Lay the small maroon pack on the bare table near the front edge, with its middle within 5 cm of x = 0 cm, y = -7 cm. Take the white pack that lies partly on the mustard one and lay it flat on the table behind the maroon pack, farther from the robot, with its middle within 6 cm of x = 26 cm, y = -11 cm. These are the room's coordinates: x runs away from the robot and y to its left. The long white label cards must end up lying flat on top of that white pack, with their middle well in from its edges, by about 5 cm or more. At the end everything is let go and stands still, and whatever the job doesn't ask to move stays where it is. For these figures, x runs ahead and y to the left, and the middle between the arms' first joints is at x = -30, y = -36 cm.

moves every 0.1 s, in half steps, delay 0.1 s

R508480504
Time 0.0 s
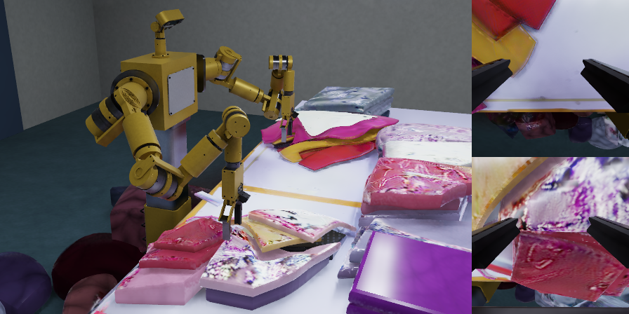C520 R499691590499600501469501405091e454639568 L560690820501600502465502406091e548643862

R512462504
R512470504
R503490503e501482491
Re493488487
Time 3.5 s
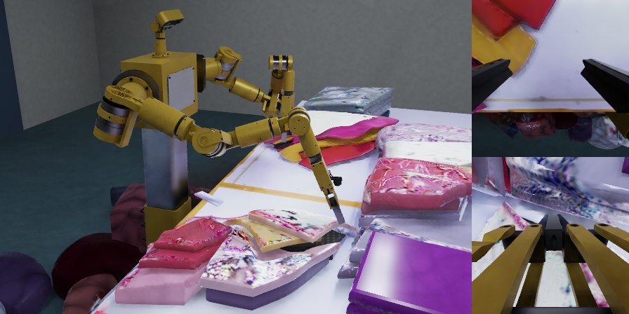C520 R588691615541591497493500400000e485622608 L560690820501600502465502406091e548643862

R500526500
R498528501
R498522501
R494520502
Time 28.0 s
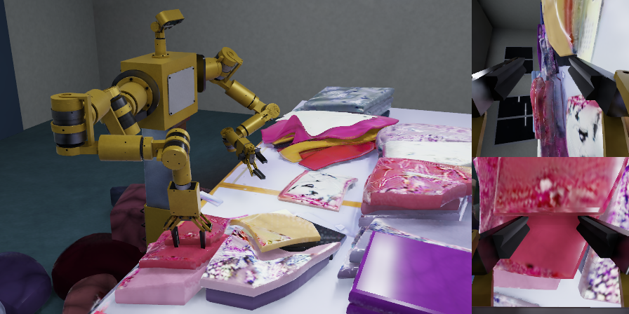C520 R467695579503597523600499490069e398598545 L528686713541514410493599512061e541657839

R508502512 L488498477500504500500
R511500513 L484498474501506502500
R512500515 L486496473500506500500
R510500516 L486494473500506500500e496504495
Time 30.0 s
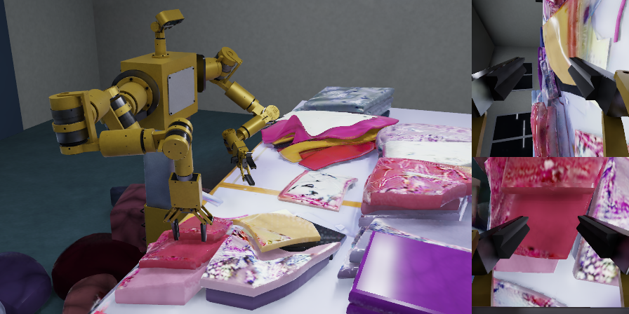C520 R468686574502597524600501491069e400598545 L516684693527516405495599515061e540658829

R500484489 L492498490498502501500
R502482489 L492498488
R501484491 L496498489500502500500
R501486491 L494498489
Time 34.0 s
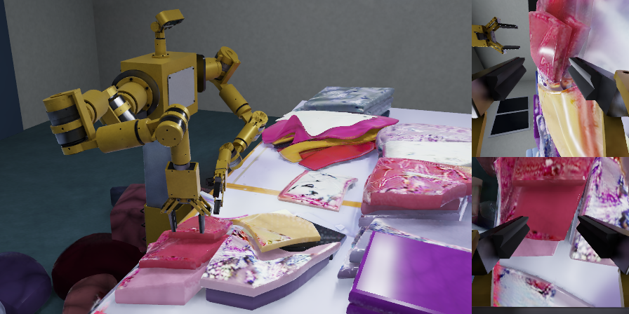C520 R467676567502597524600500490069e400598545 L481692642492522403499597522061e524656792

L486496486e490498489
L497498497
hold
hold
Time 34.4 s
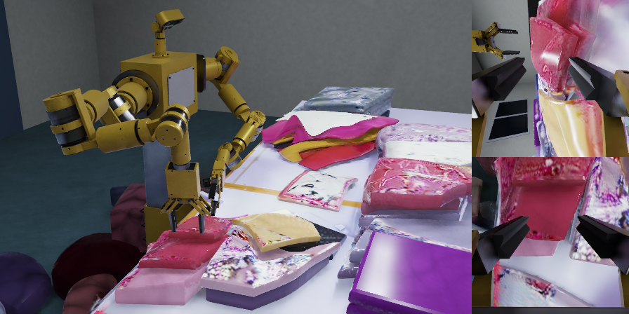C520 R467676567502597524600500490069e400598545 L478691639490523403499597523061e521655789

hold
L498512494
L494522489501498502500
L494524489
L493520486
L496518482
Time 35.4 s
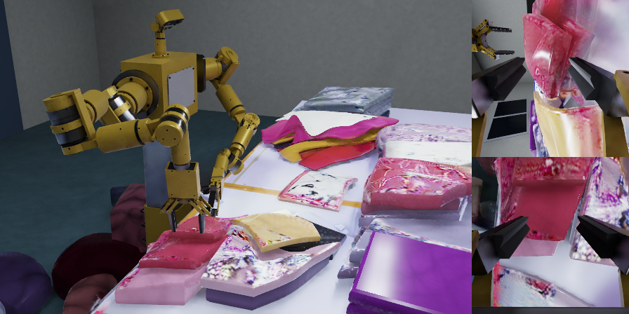C520 R467676567502597524600500490069e400598545 L478697633491523403498597523061e514656784

L496504476
L496504476
L496504472
L496502478
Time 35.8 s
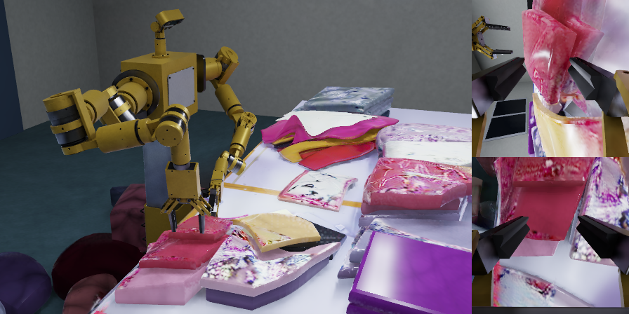C520 R467676567502597524600500490069e400598545 L478698628491523403497597523061e511654781

L495494493497500497487
L498490505496500499487
L499488509492500503479
L503486508488500502488
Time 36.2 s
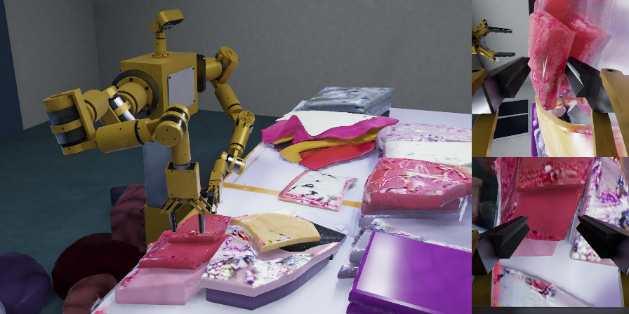C520 R467676567502597524600500490069e400598545 L477696627491520402498598520046e509652778

L501486508484500502477
L501484508483500500484
L499484504485500499470
L499482503485500501472
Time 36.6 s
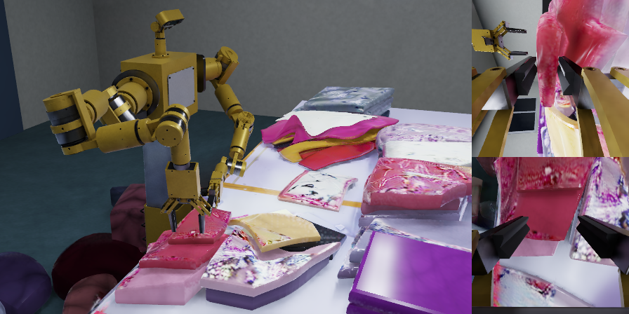C520 R467676567502597524600500490069e400598545 L477691628491508401497600508028e509653779

L501486502492500501475
L499488503496500499475
L501486502496500499476
L500488500494500502490
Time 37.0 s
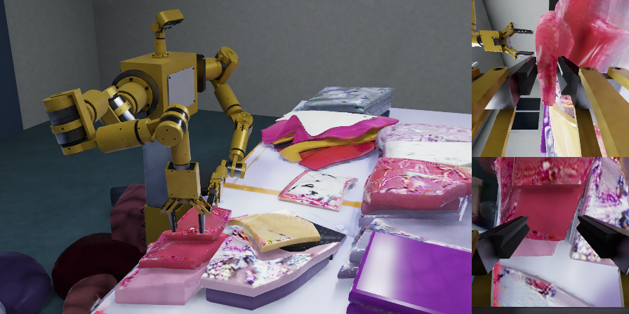C520 R467676567502597524600500490069e400598545 L477689629491502400497600503025e508654779

L500482500
L499478503
L501448508
L505420515
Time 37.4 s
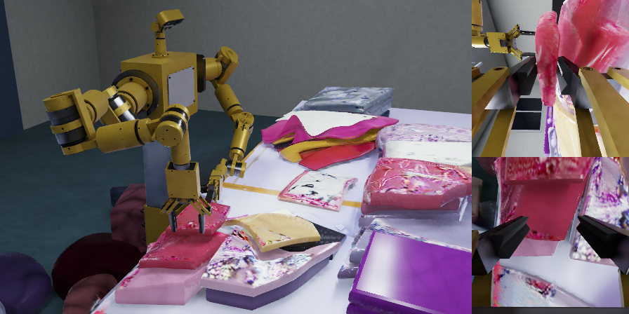C520 R467676567502597524600500490069e400598545 L476684629490500401497600501025e510654780

L507402521
L509396526
L508438516e529496517
L504480505e513490502
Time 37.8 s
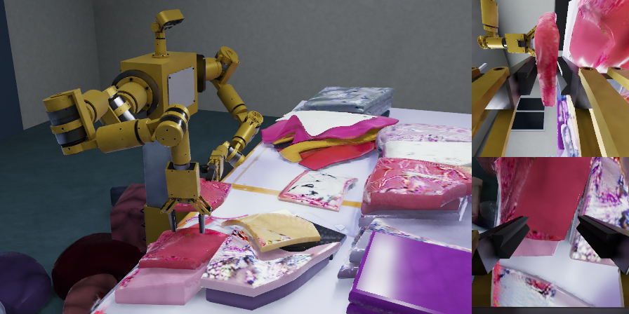C520 R467676567502597524600500490069e400598545 L477666633491500400497600500025e518654786

hold
hold
hold
L505502507e502504506
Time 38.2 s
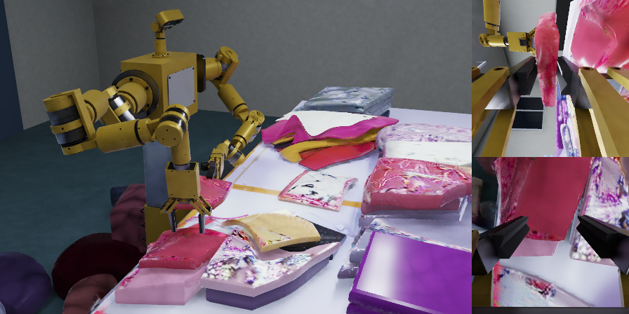C520 R467676567502597524600500490069e400598545 L477666634491500400496600501025e520654787

L514512523501500497490e516508520
L528528543e531510540
L544540565501502497490e545514562
L554548587502502495490e557514584
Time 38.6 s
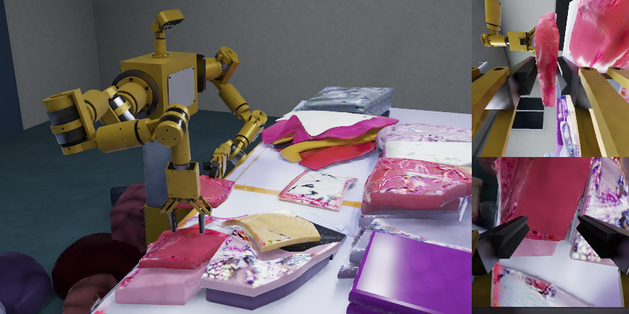C520 R467676567502597524600500490069e400598545 L480668640489500401497600501025e524655793

L561552608502502495490e564512603
L558550628503504497490e563506620
L559546643503504497490e561498636
L552538653503502497490e553490645
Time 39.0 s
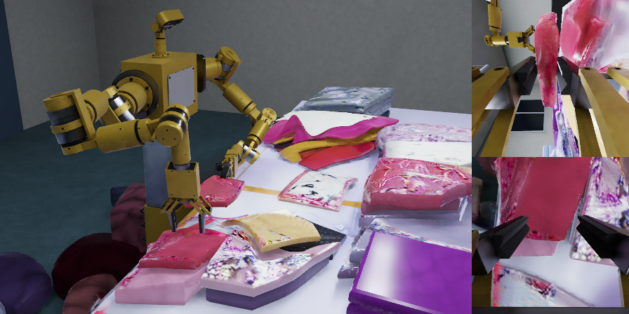C520 R467676567502597524600500490069e400598545 L489676663486501401500600501025e536656813

L543528659505502496490e542480650
L532514658504504499490e532470652
L525500655e520462646
L516492643504502499490e510456636
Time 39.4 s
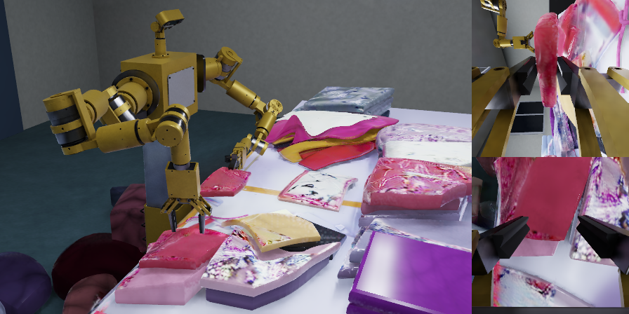C520 R467676567502597524600500490069e400598545 L495679695482503402501600503025e544652842

L507486629e501454623
L504480609502500499490e495454606
L499480587e489460584
L499482564e490468563
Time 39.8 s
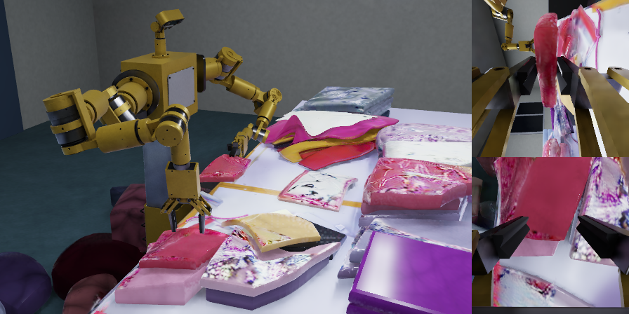C520 R467676567502597524600500490069e400598545 L495675719480504402501600504025e545644864

L500490536501500502490e494480536
L501498515e496492514
hold
hold
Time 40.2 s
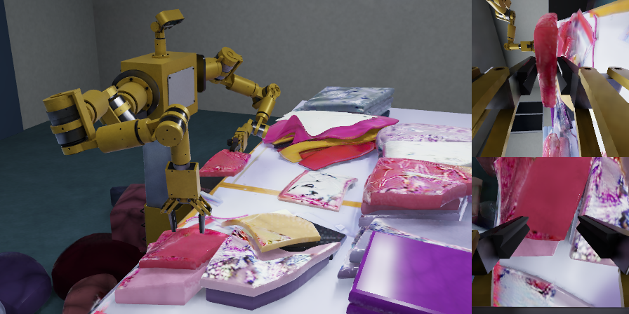C520 R467676567502597524600500490069e400598545 L495674726480504402500600504025e544640872

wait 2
L510504503e501498502
L532520512500494500490e497496510
L562542527502486499490e490496520
L585564548503480501490e485494531
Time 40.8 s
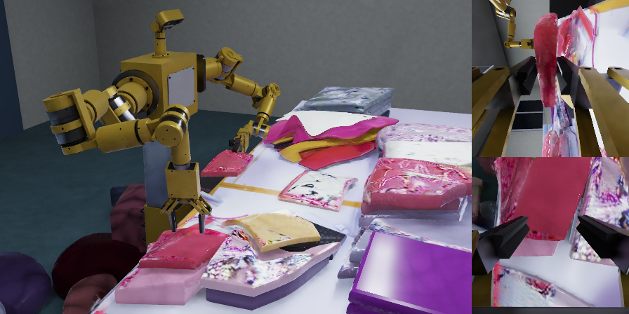C520 R467676567502597524600500490069e400598545 L499676727483503401500600503025e543640873

L597576572503478501490e482490538
L598584597504478499490e479486543
L591584620503480497490e476482547
L579578640506484498490e475480549
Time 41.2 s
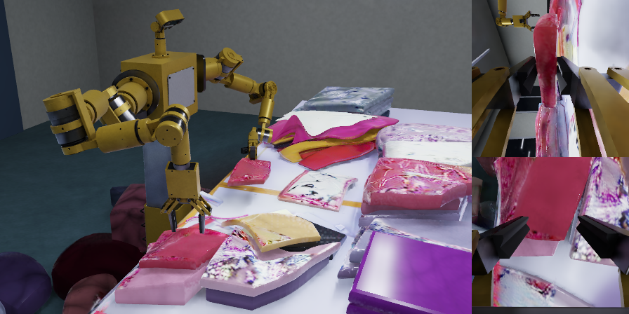C520 R467676567502597524600500490069e400598545 L519690743498504400499600504025e539638881

L560570651508488497490e475476549
L542554655506492498490e475476545
L522542653506496498490e476476540
L507528640506500500490e478476535
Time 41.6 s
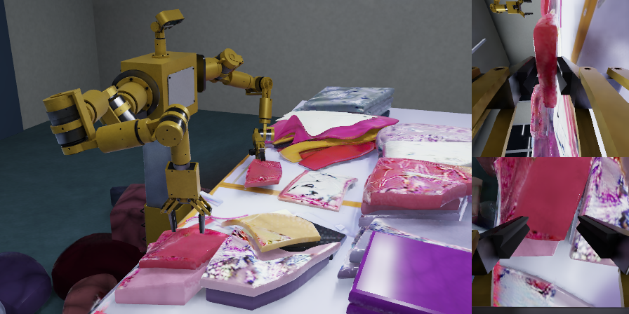C520 R467676567502597524600500490069e400598545 L530701774506506400500600506025e535633890

L497518618507502502490e482478528
L495510589e488482519
L498504554e491490512
L499504522e498496505
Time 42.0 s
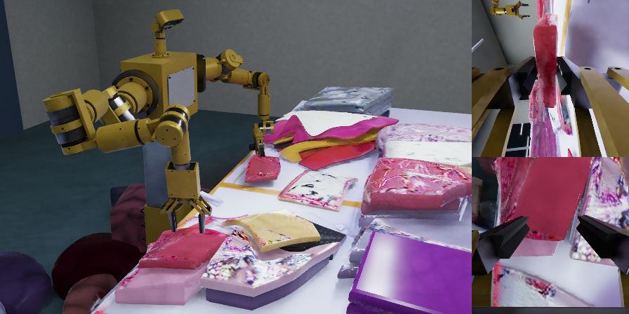C520 R467676567502597524600500490069e400598545 L530704795505509401500600509025e531629895

L500502506
hold
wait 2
L500510500503502501490
L500522500505504502490
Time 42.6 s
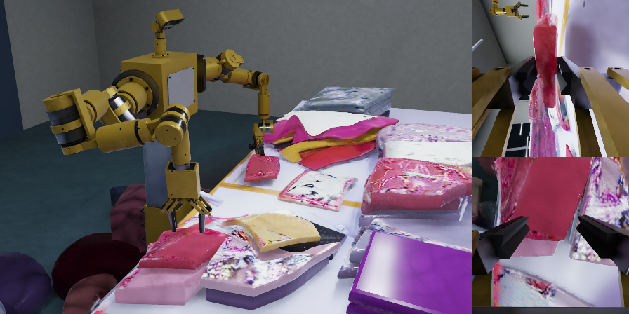C520 R467676567502597524600500490069e400598545 L529704797505510401499600510025e531629895

L499522498507502502490
L501520497508500499490
L501512497508500499514
L502506495508500499510
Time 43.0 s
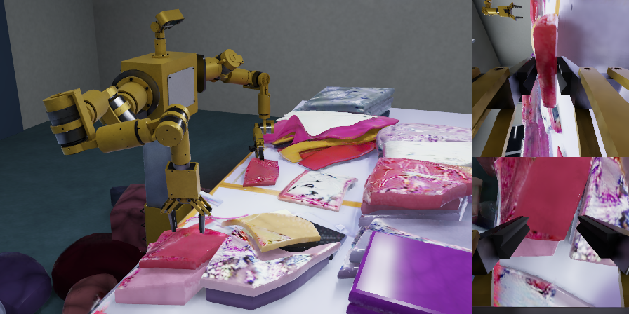C520 R467676567502597524600500490069e400598545 L529709797503515401498599515026e531628896

L502504495513500500518
L502502495517500500511
L506498500521500499517
L506496506523500498511
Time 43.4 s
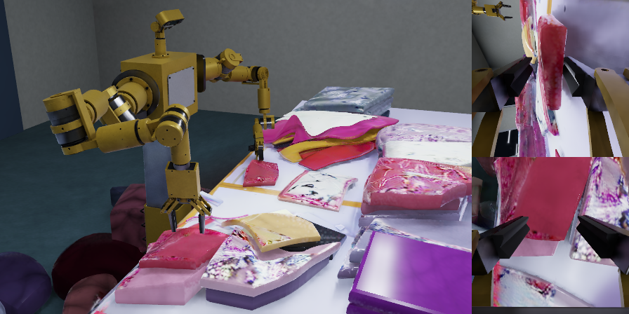C520 R467676567502597524600500490069e400598545 L528711796502526403497597526045e530621899

L509494518515498499509
L507494527508498499500
L501502527506500500500
L501500527
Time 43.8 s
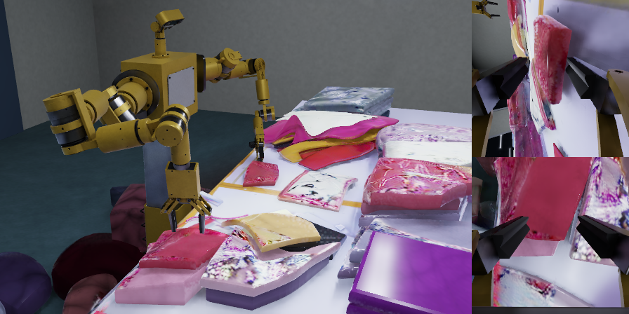C520 R467676567502597524600500490069e400598545 L529711799502536407497593535055e526612904

L502500529
L501500532
L501502532
L499502522
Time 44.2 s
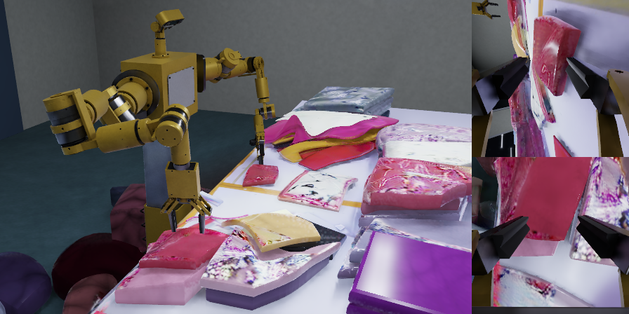C520 R467676567502597524600500490069e400598545 L530709804503535406498594535055e524610906

L499474528497500499505
L499446540493500498505
L502440535491498499514
L501444521491498499512
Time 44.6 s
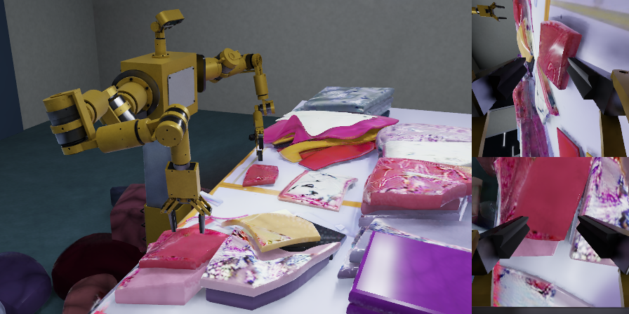C520 R467676567502597524600500490069e400598545 L529701811503531405498595531062e521605908

L501444515489500500508
L502442512489500500500
L503468508
L501492504
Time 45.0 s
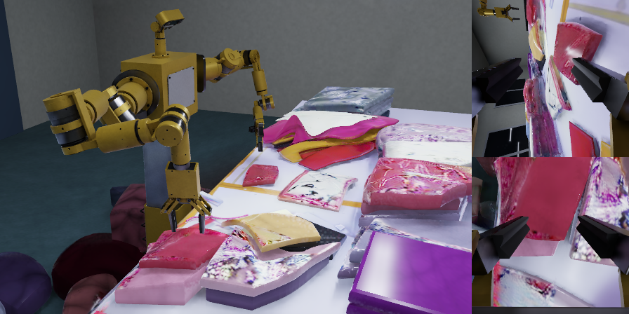C520 R467676567502597524600500490069e400597545 L529691813503525403498597525069e519602909

hold
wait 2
R505500502e504498501
R518498509500496500500e519490500
R534496518498490501500e542478500
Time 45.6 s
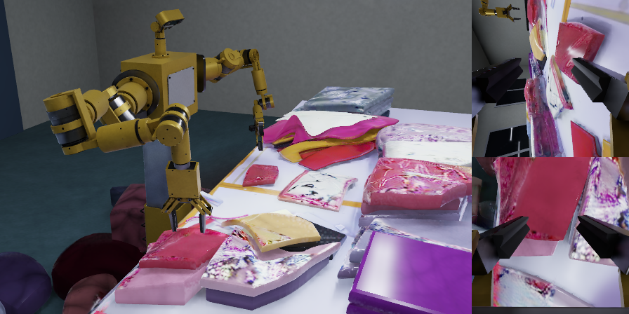C520 R468675568503597524600500491069e402597545 L529690813503524403498597524069e518601910

R549496531496484501500e565470503
R564500549496480501500e586466508
R576506571499474503500e605466516
R580514595499470504500e624470526
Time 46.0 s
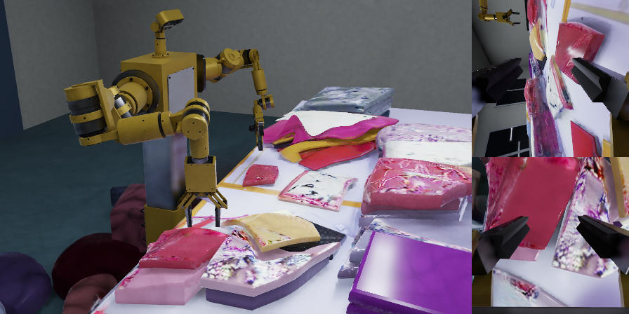C520 R480674575500598522600499502069e415591546 L529690813503524403498597524069e518601910

R581526620502468506500e637480539
R574538650506464506500e644492553
R560550676512464509500e647508569
R543558701514464510500e646524584
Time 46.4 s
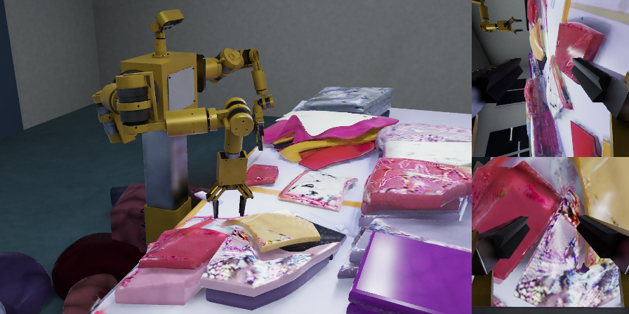C520 R497680602492597525597501524069e442588555 L529690813503524403498597524069e518601910

R521564722517464511500e639538599
R492566736521464512500e626552610
R465562744524466515500e610564618
R442554743525468517500e593570624
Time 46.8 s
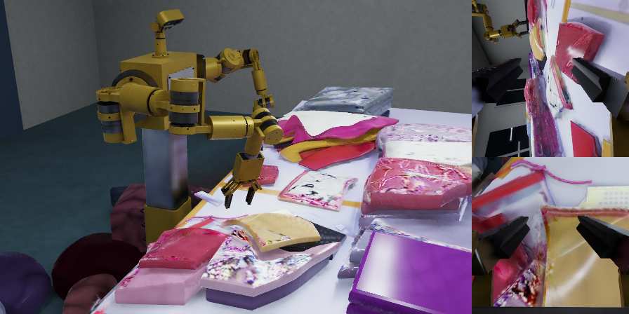C520 R501692647479591534588503547069e468596574 L529690813503524403498597524069e518601910

R423544737527472516500e574572625
R408530719527476516500e554570617
R403516693522478515500e537566610
R406506667520482514500e525558600
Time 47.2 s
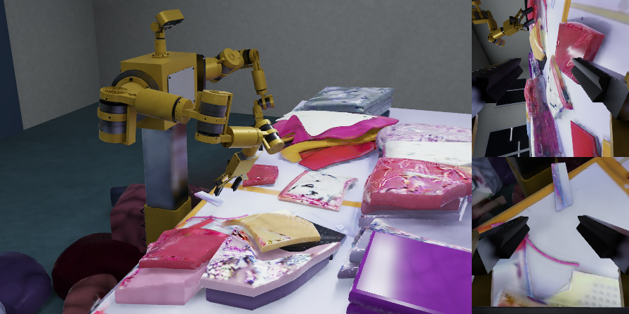C520 R484699698461580546577501564069e482610599 L529690813503524403498597524069e518601910

R417498637519488512500e513546580
R435496597514492510500e507534557
R460496554506494506500e503520537
R483498523e502508518
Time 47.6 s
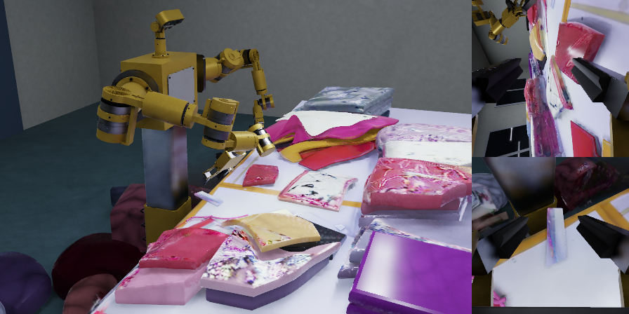C520 R472699718453572551573499569069e485617612 L529690813503524403498597524069e518601910

R496500508
hold
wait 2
R501534504e496524506
R505602507e486564522
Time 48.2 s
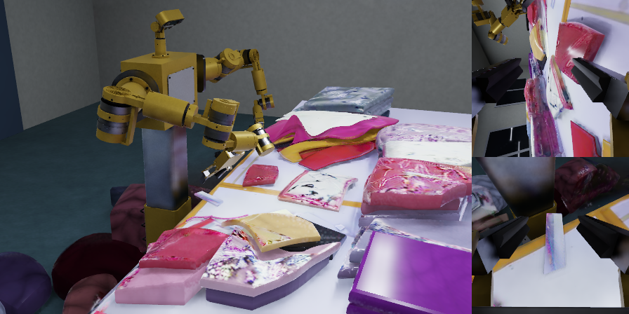C520 R471700720452572551572499569069e485620614 L529690813503524403498597524069e518601910

R496618508e481572526
R489566504e488540513
R492516503
hold
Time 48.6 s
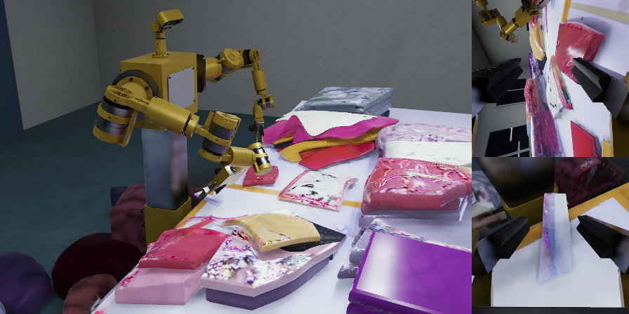C520 R470717721451571551572500569069e483630618 L529690813503524403498597524069e518601910

hold
hold
R500502500500502500490
R500504500502502499490
R499504498503502501493
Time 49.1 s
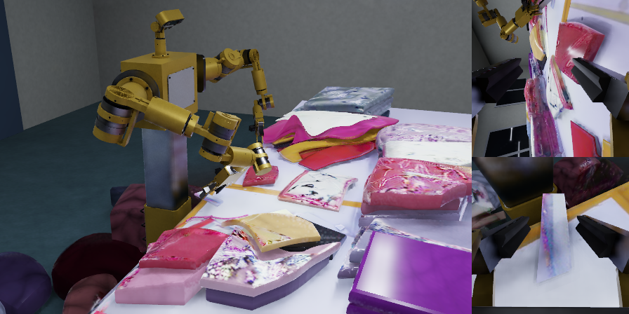C520 R471717721452571551572499569064e483630618 L529690813503524403498597524069e518601910

R499504498
R500506500
R501506502
R501506502
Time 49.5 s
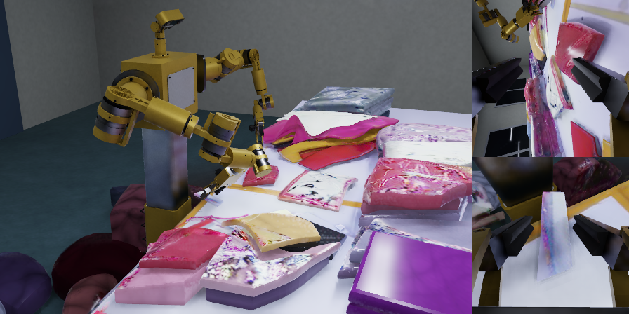C520 R471717721452571552573499568059e482630617 L529690813503524403498597524069e518601910

hold
R500504500
R500504500
R500504500
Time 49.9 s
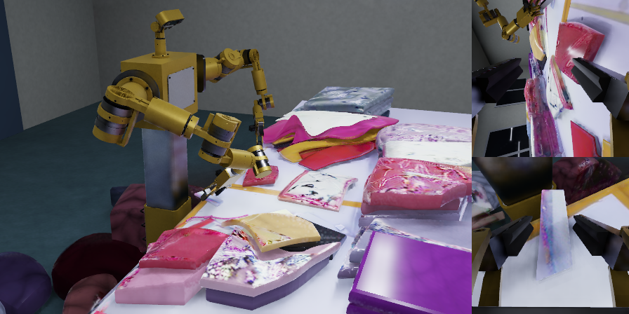C520 R471718721452571552573499568059e482631617 L529690813503524403498597524069e518601910

R500504500
R500504500
R498506501
R498506501
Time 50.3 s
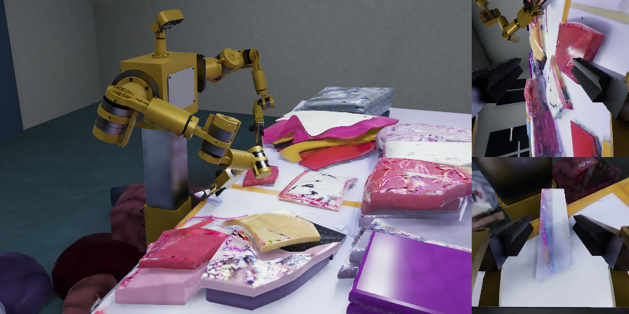C520 R471719721452571552573499568059e482631618 L529690813503524403498597524069e518601910

R500504500
R500504500
R500504500
R500506500
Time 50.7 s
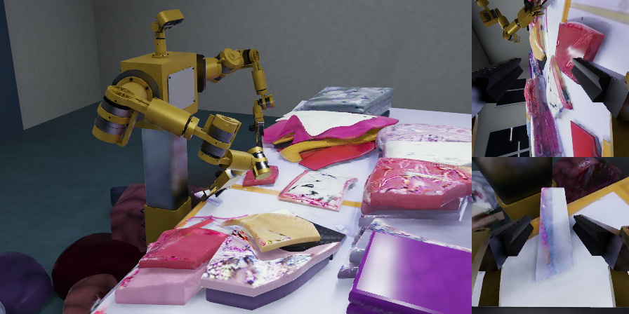C520 R471719721452570552573499568059e482632618 L529690813503524403498597524069e518601910

R500500500
R500500500
R502500499
hold
R500498500500500500493
R500496500497498499493
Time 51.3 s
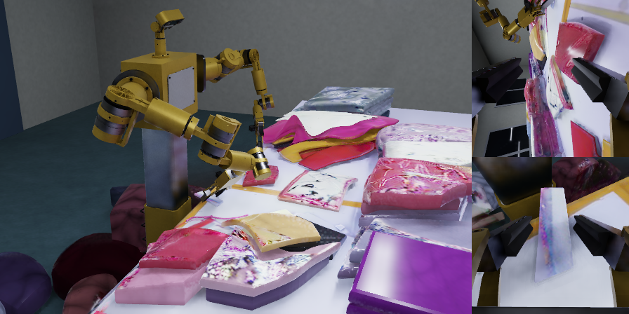C520 R471719721452570553573499568060e482632618 L529690813503524403498597524069e518601910

R500498500497498499489
R500498500500500500493
R500498500500500500490
R500498500500500500493
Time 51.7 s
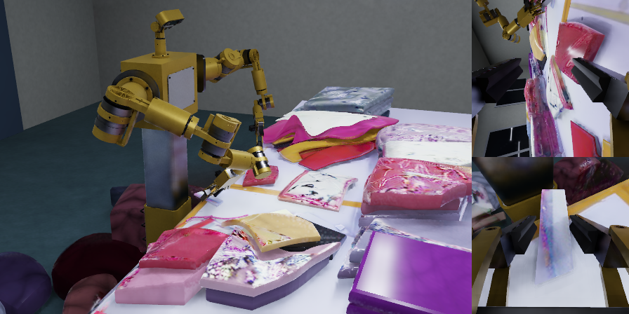C520 R470719721451570552573500569048e482631619 L529690813503524403498597524069e518601910

R500498500500500500487
R500500500500500500489
R500500500500500500489
R500500500500502500489
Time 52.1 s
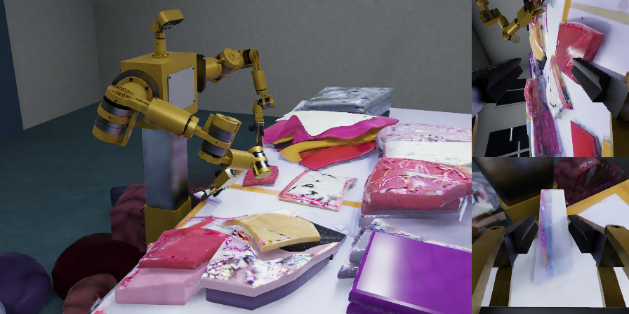C520 R470719721451570551573500569045e482631619 L529690813503524403498597524069e518601910

hold
hold
hold
R501484502
R500468500
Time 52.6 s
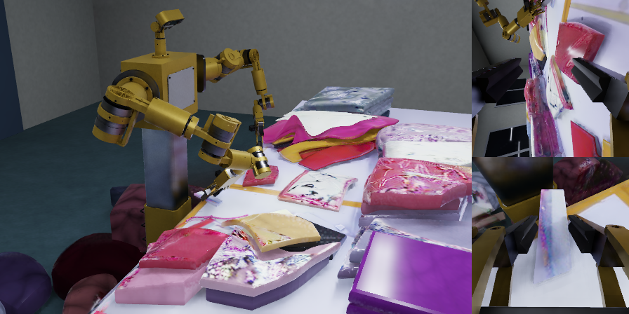C520 R470718721452571552573500569045e482631618 L529690813503524403498597524069e518601910

R510442499499504498490
R519424500499508498490
R536412500501518497490
R547410500502528499490
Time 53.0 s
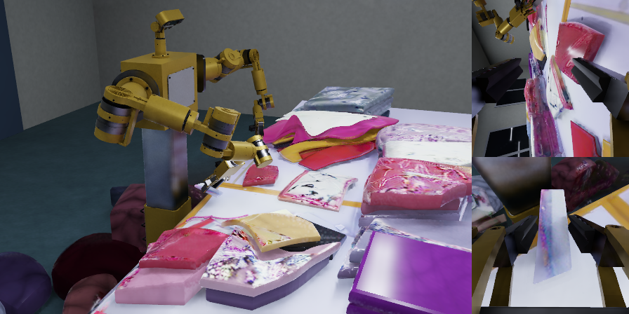C520 R472707721454571553576501565045e484624614 L529690813503524403498597524069e518601910

R558416496501534497490
R566420496499538498490
R540454494499522498490
R515486495
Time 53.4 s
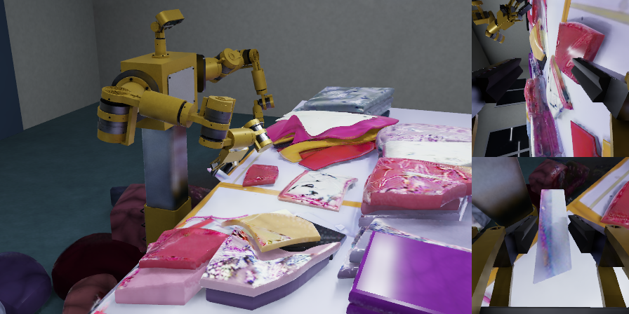C520 R483690721468571563589500545045e484614603 L529690813503524403498597524069e518601910

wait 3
R503500503e501502502
R516504509499504498490e502504506
R534510518498508494490e503508514
R551514524495514493490e505512520
